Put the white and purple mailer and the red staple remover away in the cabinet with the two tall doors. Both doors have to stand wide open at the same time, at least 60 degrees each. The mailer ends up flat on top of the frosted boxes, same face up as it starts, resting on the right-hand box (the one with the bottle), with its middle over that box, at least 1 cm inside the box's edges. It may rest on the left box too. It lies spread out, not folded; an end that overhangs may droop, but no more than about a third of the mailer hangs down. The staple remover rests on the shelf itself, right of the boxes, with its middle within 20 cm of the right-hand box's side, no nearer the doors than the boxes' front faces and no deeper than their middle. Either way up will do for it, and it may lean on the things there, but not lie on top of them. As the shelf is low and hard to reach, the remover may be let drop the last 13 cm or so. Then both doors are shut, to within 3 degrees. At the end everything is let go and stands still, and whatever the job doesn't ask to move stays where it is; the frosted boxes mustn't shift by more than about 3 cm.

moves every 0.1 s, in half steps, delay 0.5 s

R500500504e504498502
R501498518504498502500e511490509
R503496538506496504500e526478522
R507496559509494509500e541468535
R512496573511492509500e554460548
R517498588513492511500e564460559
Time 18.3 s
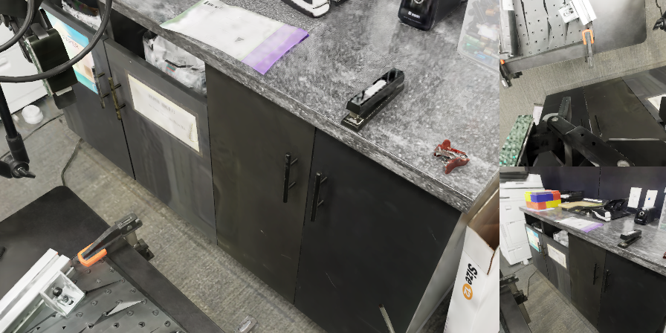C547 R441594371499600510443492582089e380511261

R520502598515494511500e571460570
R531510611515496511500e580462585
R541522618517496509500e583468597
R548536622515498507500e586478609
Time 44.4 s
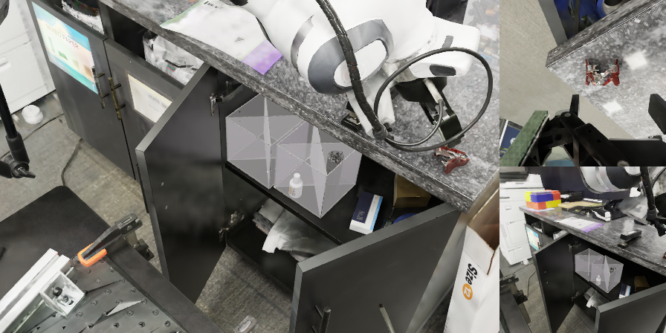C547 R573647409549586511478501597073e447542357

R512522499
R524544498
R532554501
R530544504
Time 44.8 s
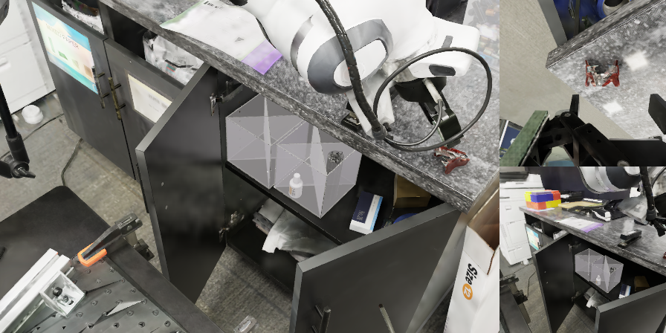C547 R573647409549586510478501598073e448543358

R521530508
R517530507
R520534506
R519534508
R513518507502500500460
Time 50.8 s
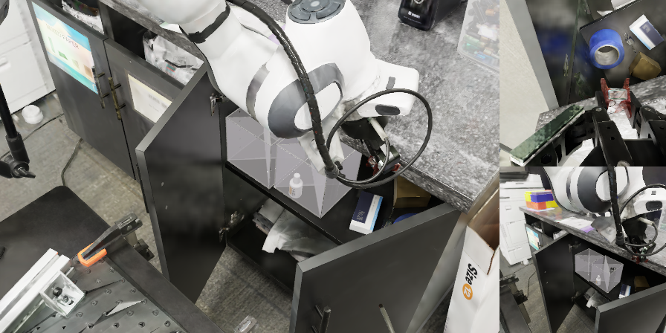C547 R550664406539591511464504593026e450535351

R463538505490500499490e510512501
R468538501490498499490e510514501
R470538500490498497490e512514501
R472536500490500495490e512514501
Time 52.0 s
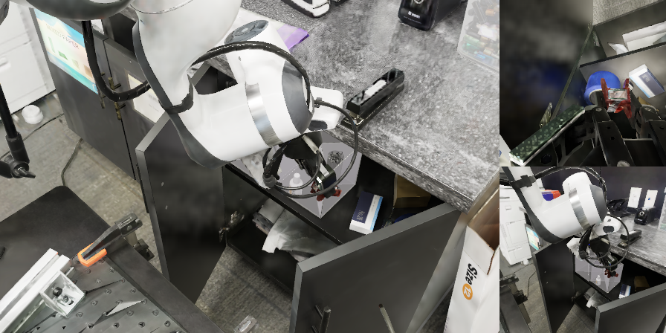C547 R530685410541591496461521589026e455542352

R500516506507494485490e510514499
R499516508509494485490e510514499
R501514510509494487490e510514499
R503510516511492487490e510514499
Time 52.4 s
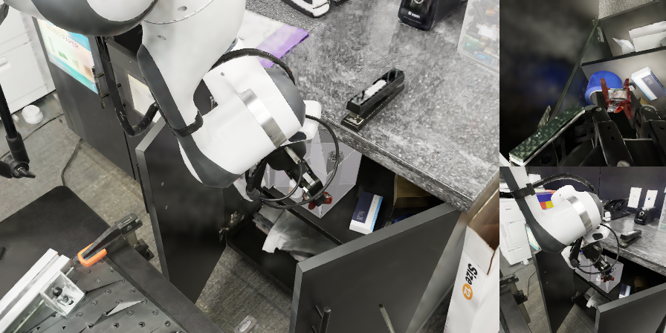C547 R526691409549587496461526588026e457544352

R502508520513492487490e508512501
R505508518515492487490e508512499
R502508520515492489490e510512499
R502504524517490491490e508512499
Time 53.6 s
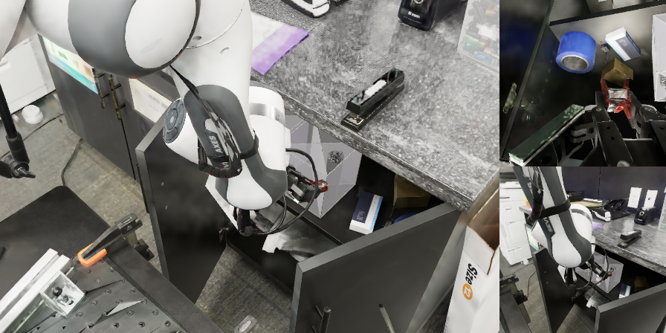C547 R526695420566571526452513587026e462551352

R497500516510494499490e502504500
R497500512506496498490e502504500
R495502508504496500490e502504500
R498500506e502502500
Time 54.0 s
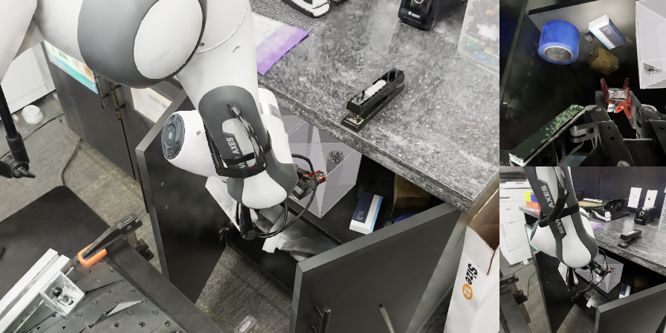C547 R526695425565567535448506585026e463552352

Re502502500
hold
hold
hold
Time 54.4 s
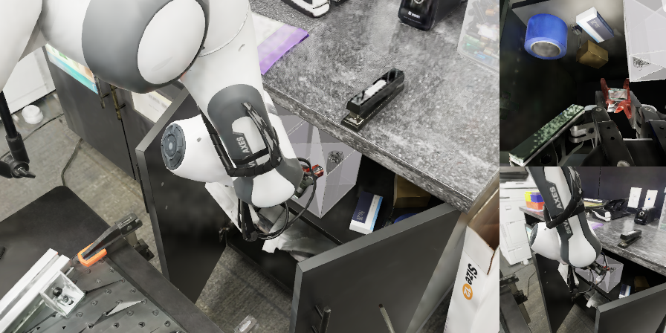C547 R525695428564565541445501584026e463553352

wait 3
R517522511502500498490
R536544525504500496490
R536546523504500496490e537566487
R532542525502500496490e542566479
R538536525502500494490
R534538523
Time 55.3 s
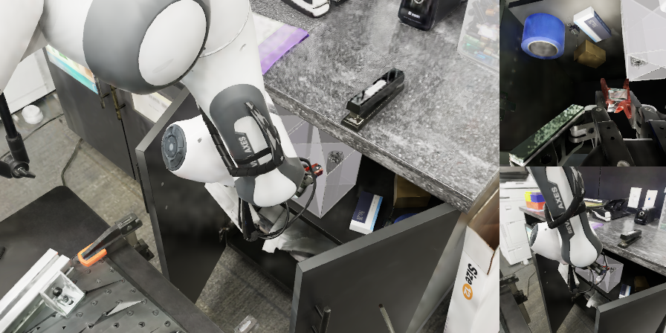C547 R525695429564564542444501583026e465556351

R528546528504500496490
R534540531504500494490e511576491
R536534525502500494490e513572487
R531542518502500496490
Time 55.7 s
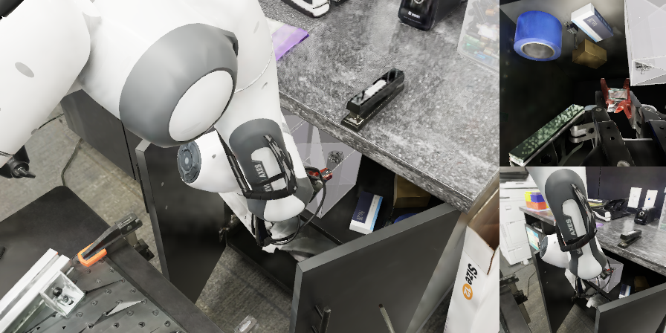C547 R534704433566561543445501583026e470568350

R530530524
R524528530502498496490
R521528520
R517522515
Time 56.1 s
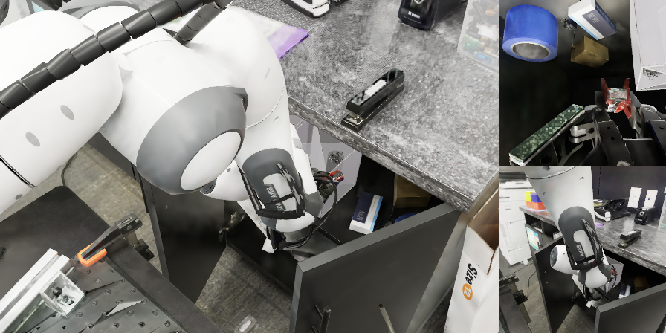C547 R539712438568558545445500583026e471580350

R515516517
R509508513
R505508508
R505506510500500498490e481524511
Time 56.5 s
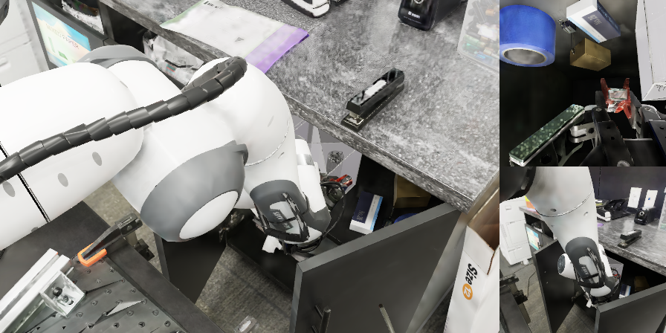C547 R545719442570555546445500583026e471595348

R507510511e475536508
R505510512
R507508513
R512510505
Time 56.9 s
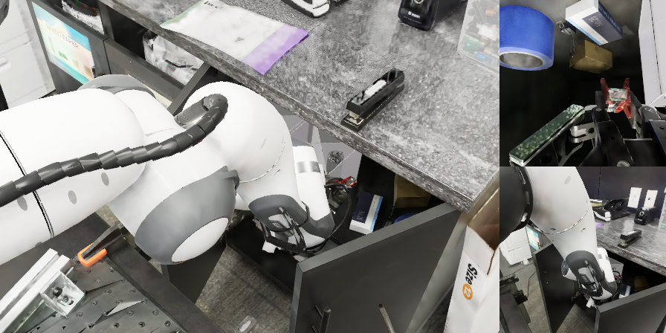C547 R547722444569555546445500583026e468603348

R504506506500500500530
R500500506500500500530
R498496504500500500530
R498496502500500498520
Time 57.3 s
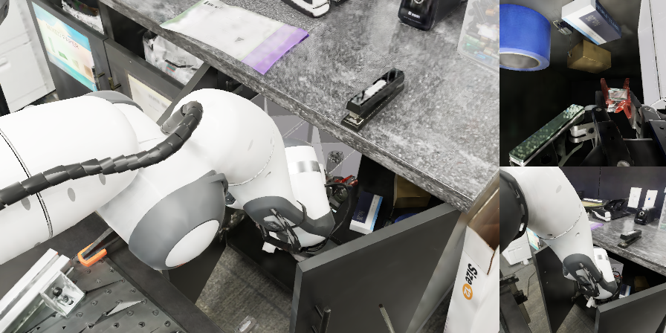C547 R549724446570555546445501583026e465609348

R498500502500500500511
hold
hold
hold
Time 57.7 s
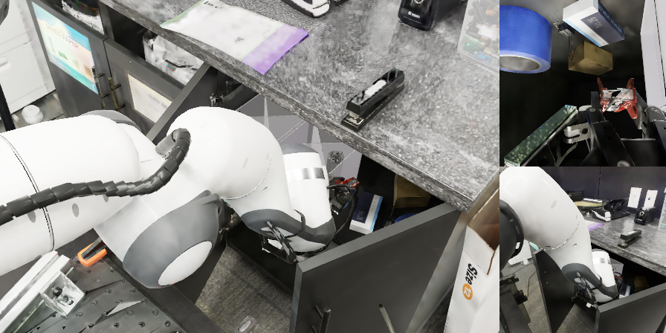C547 R550724446570555546445500583045e464613347

hold
hold
hold
hold
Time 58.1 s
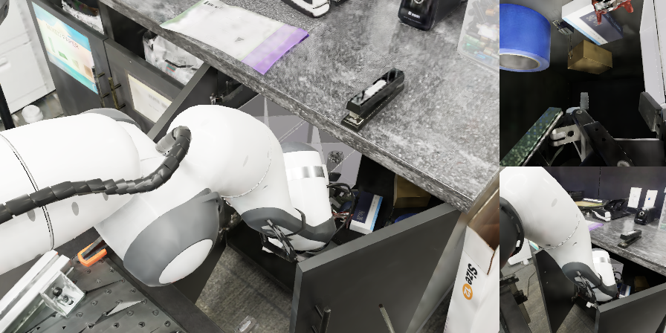C547 R550724446570555546445500583056e464613347

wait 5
R476468478498500504500
R451436458495500508500
R433404438493498509500e551264520
R423392428493500509500e538272499
R418398423493500509500e524304478
R417398433493500509500e513330467
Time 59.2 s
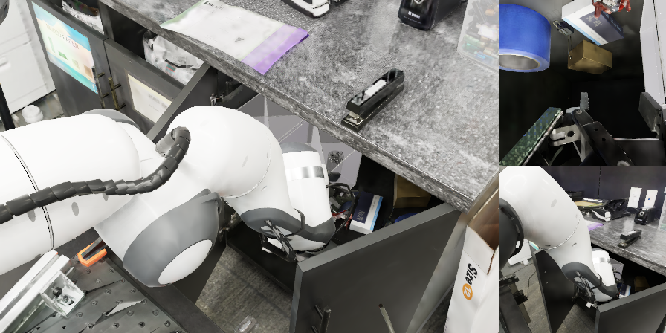C547 R549724446570555546445500584056e465606348

R427392462495498508500
R441400485496498504500
R443408508496498504500
R441406515e471416482
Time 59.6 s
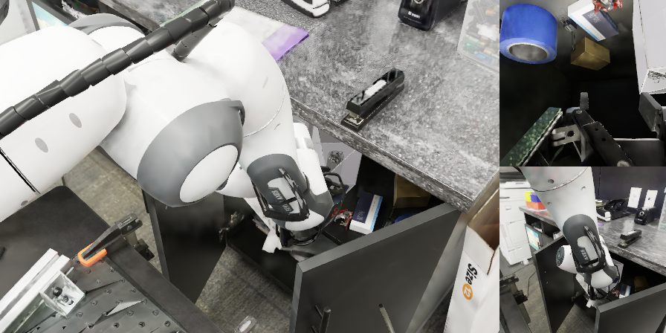C547 R540711438566560544445500583056e470580350

R446402518498498504500e470420478
R449406512
R448412520496496504500
R441412535496494502500
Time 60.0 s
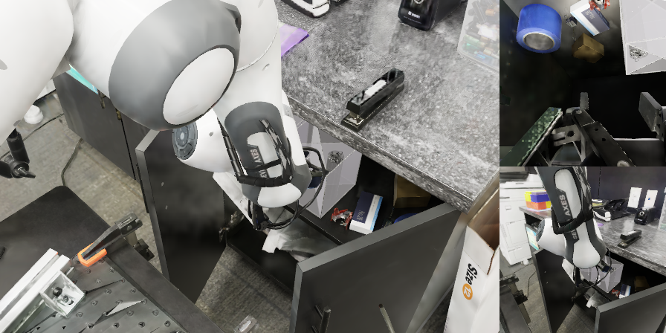C547 R525688433563565542444500583056e468551345

R448438544498492502500
R456462545498492502500
R462478545498492502500
R464482555498490502500
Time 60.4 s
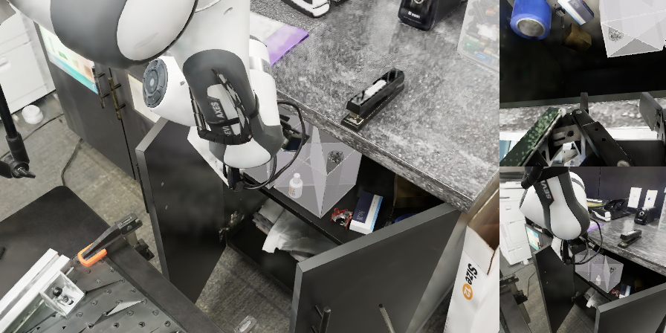C547 R515668438561567543442500582056e461537342

R463486561498490500500
R467496562498490502500
R467496564500490502500
R467494566500488502500
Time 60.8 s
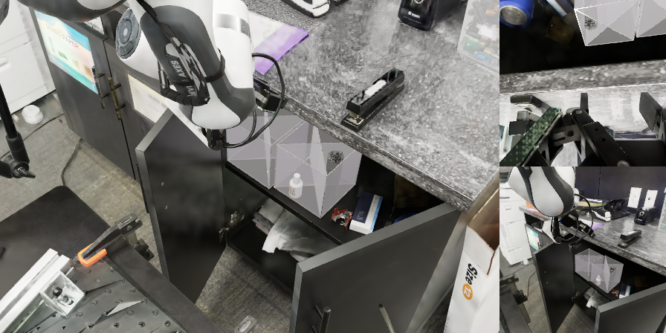C547 R506658446558568545439500579056e456531343

R467496564498488500500
R479500538498494500500
R479498538500494500500
R474494546498490500500
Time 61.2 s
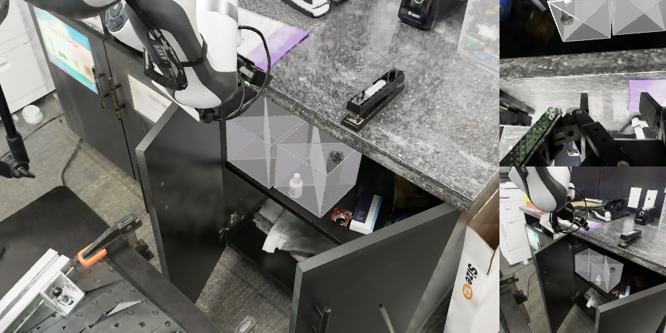C547 R499655459554569548433501574056e454533347

R465492567500488502500
R477500542500494502500
R481500539500494502500
R476496546498490500500
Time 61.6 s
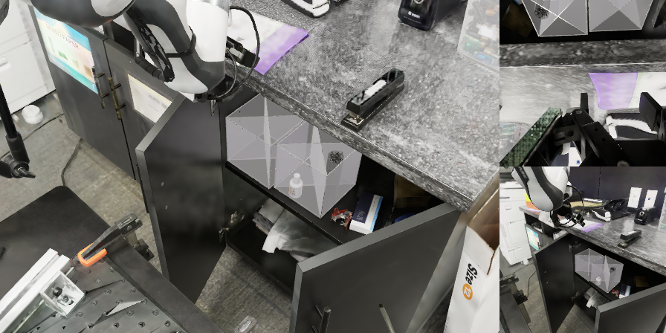C547 R494655470551569551429501570056e453538351

R465494563498488500500
R475500542498494500500
R486498529500496500500
R488494527500494500500
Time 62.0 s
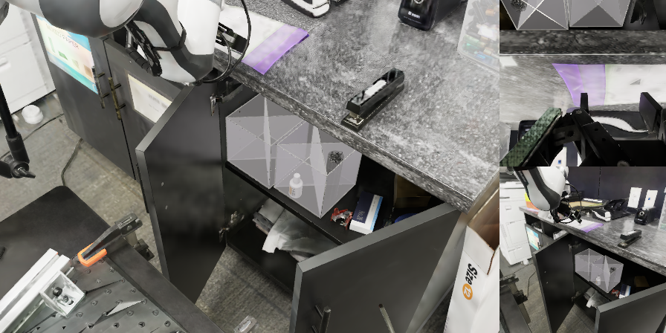C547 R488654480547570554425500566056e452542355

R484498531500494502500
R486502525
R488498519500496500500
R491496515
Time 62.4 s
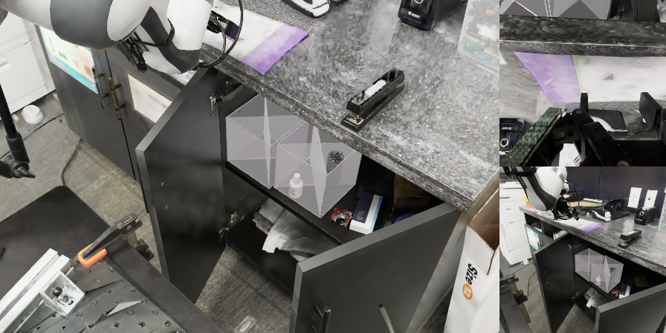C547 R483653490544570556421501561056e451548358

R491498513498496500500
R491500511
R491500513
R493498513500498500500
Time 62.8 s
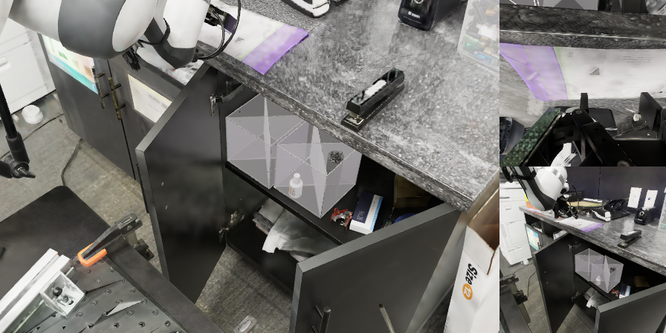C547 R481652495542570557419500559056e451551360

R495500508
hold
hold
hold
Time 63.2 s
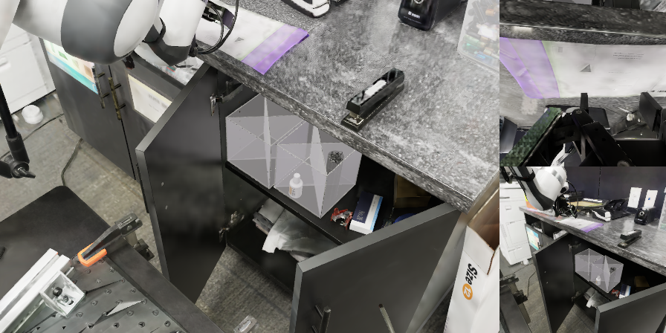C547 R479652498541571558418501558056e451553360

hold
hold
hold
hold
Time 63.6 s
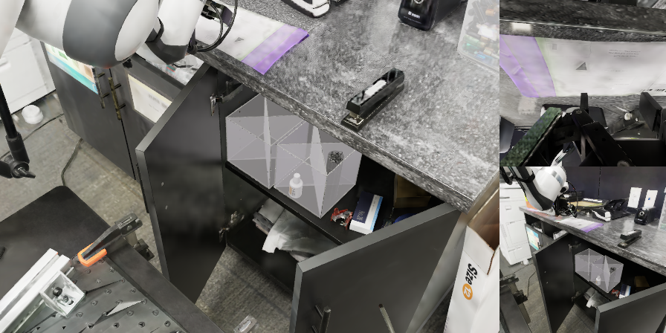C547 R479652499540571558418500557056e451555361

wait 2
R513522513
R528542528
R535558539
R529554538
R516536525
R509528517
R501518508
R500510506
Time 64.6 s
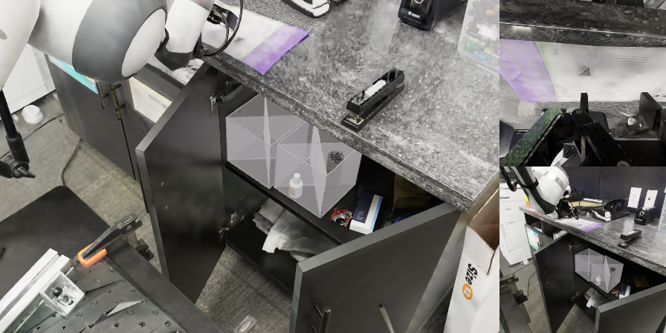C547 R482657501541571558418501557056e452560362

R498514500
R498518500
R503516490500502500500
R508516481
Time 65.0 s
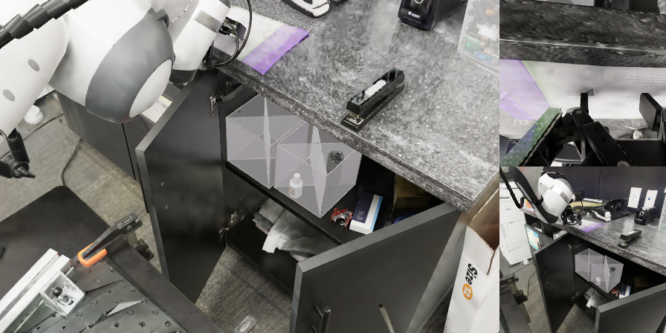C547 R486665506541571558418501557056e452572365

R519516457498508500500
R529516440496514502500
R531518434496518502500
R527518438498516500500
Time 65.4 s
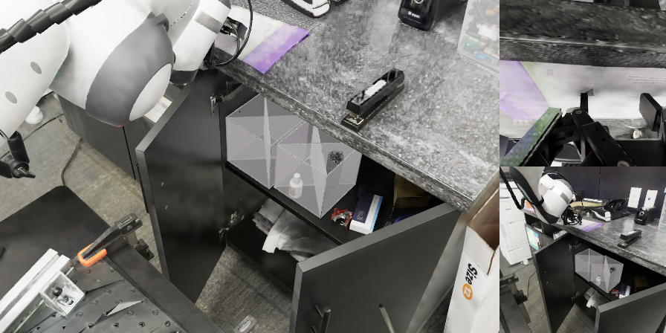C547 R486665506541570559418500557056e452572365

R513518461498510500500
R513518461498510500500
R515516461498510502500
R520518453496510502500
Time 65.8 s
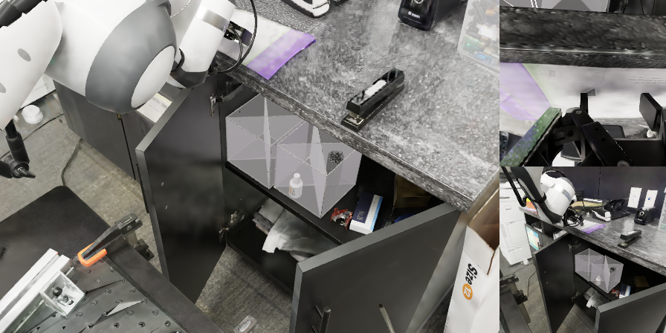C547 R490665499544570556421500562056e453567363

R513518467496506502500
R508518475498506500500
R506516476498508500500
R508516473498506500500
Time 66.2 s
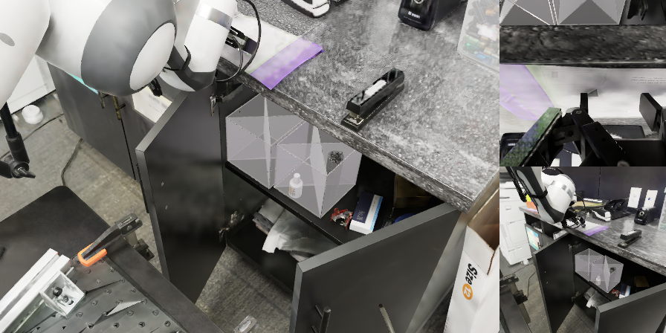C547 R493665493548570553426500567056e454561362

R510516473498506502500
R510516475
R508516475498506502500
R508518475498506502500
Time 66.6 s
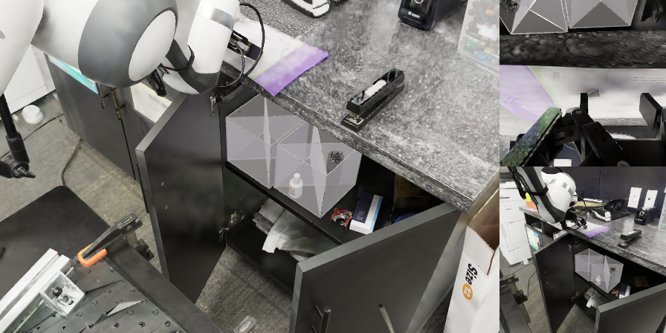C547 R496665488551570551429500571056e454558360

R506518480
R503518486
R501516488
R501516488
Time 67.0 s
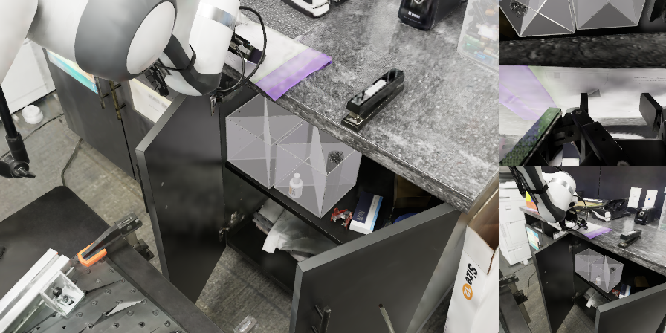C547 R498665485552570549431500573056e454556359

R501516490
R501516490
R501516490
R501516490
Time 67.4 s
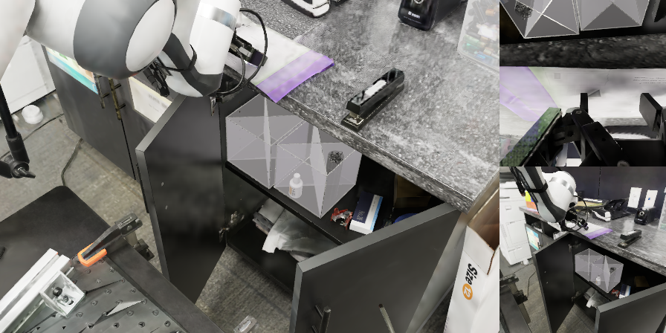C547 R498665484552570549432500573056e454555359

R501516490
R501516490
R501516490
R501516490
R501516490
R501516490
R499516486
R495516484
R495516484
R497516488
R497490490
R497460490496500500500
R489456485493490489500
R483466487490482477500
R476500480488478473500
R479500482490480473500
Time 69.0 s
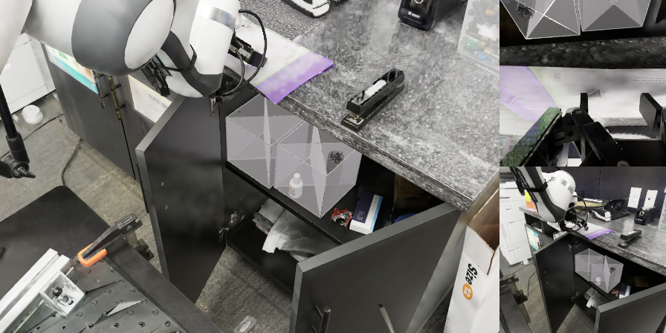C547 R498665483553570548432500574056e454553359

R481494484492480475500
R483496483490478475500
R481498484490478475500
R481498482490478473500
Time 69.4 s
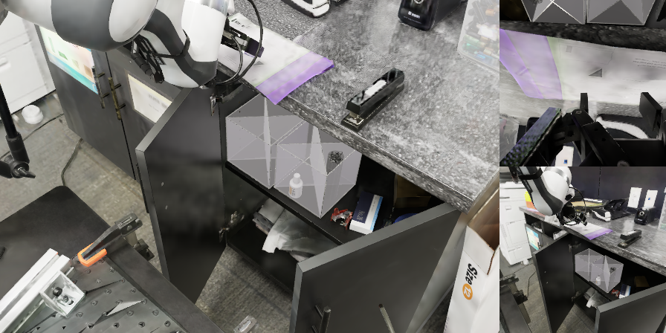C547 R495659480556567550425514565056e451546357

R481498482490480473495
R481498484490480473495
R483498487490480471500
R485500487490482471500
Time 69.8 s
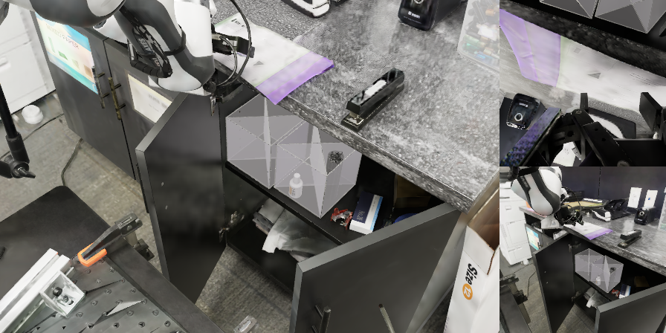C547 R491658476559560554420533550056e447542357

R487504487490484471500
R487504489488484471500
R489504489488484469500
R489504489490486469500
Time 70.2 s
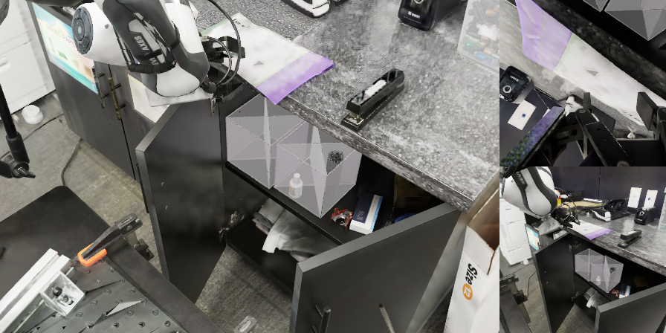C547 R486658473561553559422552534051e443539358

R489506489490486469495
R491508489491486467495
R495510492491488467493
R493512493491488467500
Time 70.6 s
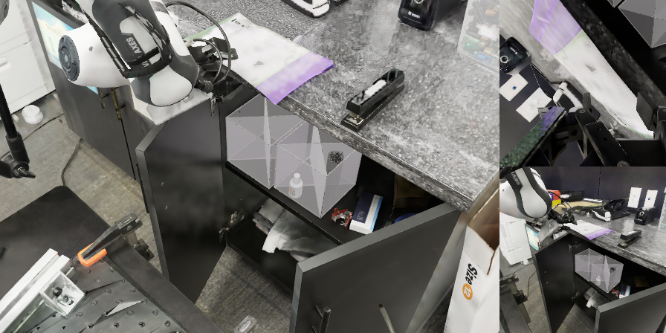C547 R484659471563546563430568521051e440538359

R492512495491488467495
R494510496491488467500
R498508496495494482500
R498508498497496484500
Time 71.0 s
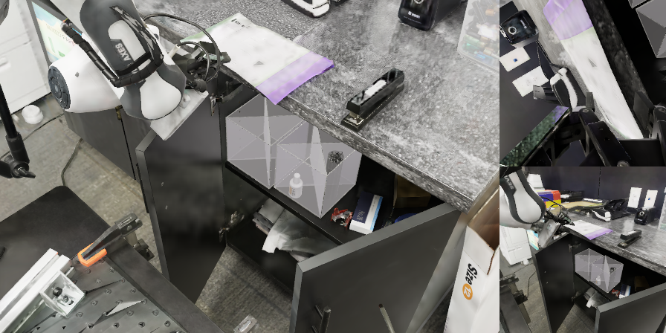C547 R482660468566536566446584508046e435538361

R498506498494494475500
R496510496494494477500
R494512498496494480500
R500506500494492475500e467520517
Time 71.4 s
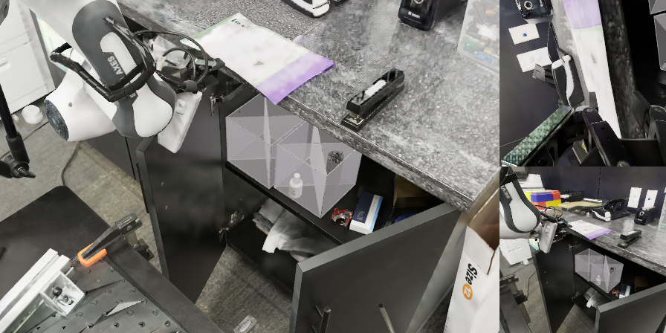C547 R480663467567525570467594498040e431542364

R500510498496494478500e467522517
R494506500499496490500
R500498504
R510496501
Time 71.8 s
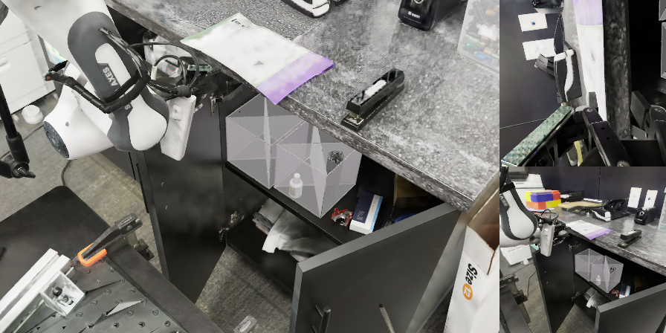C547 R479665466567519572480598493040e429545366

R504498502
hold
hold
R504500500
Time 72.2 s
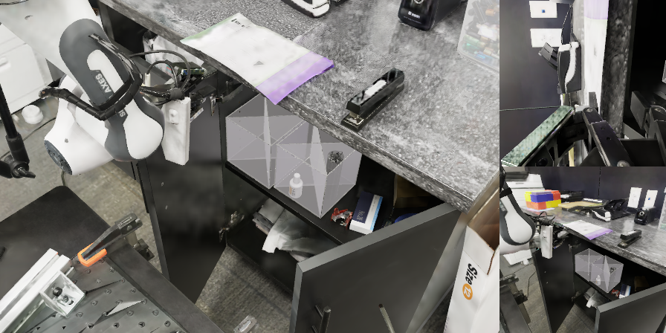C547 R478666466566513574491599490040e424547368

hold
hold
hold
R517502517
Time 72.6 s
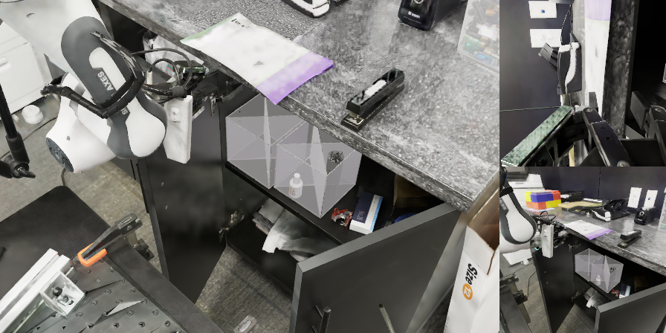C547 R479665466566514574491599490040e425547368

R531504535
R539506541
R533506537
R520504526
R514504521e491516507
R507504509500500500460e487510507
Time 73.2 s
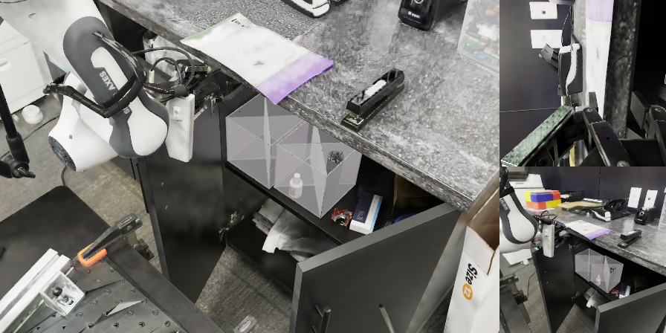C547 R481665468566513574491599490040e425548368

R502500502500500500460
R498500500500500500463
R502498498500500500474
R502498498500500500484
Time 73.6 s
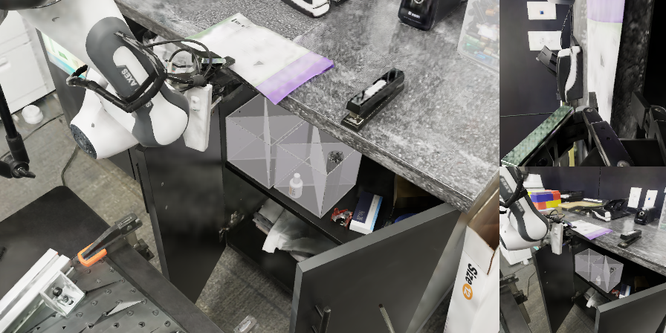C547 R487666474566514574491599490040e428552370

R500500498500500500491
R500500498500500500491
R500498500500500500491
hold
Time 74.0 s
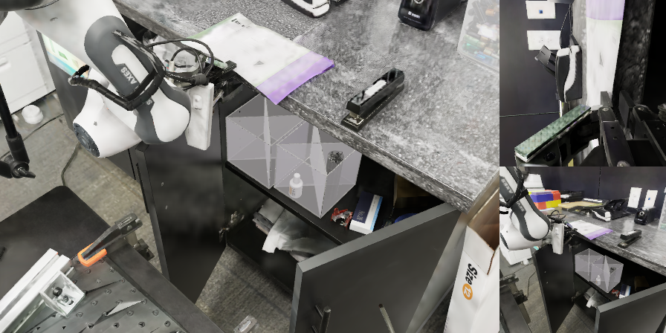C547 R487667475566514574491599490013e426554370

hold
hold
hold
R493468491
R487436481
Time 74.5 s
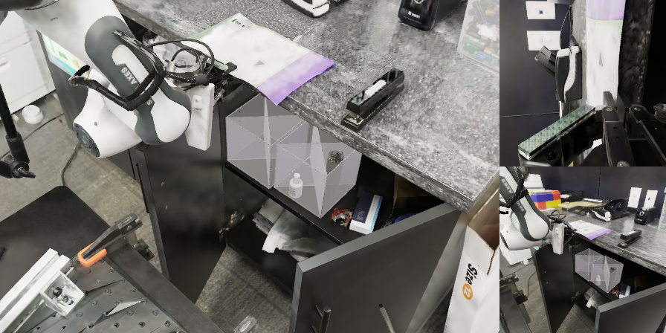C547 R487667475566514574491599490010e426554370

R489408459
R496408446
R505412436
R507410438498498502491
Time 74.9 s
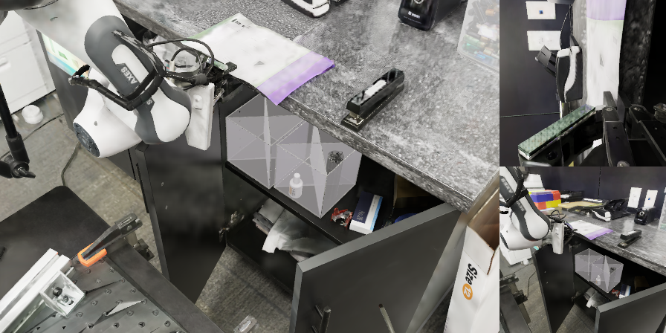C547 R487666475566514573491599490010e426552369

R511410437493498507491
R515408437489500511491e489410417
R511446465494500506491e490450449
R501484492
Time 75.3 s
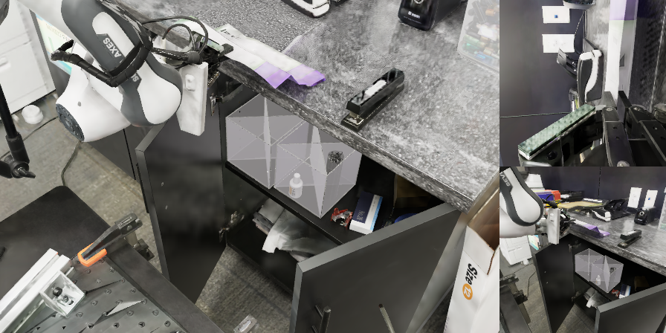C547 R486649467567514573491599490010e424536362

R495516508
R500508504
R502494502
hold
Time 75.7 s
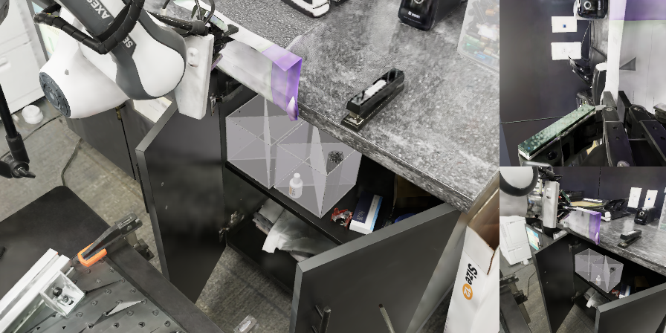C547 R489630455566520573486598485010e424519348

hold
hold
hold
hold
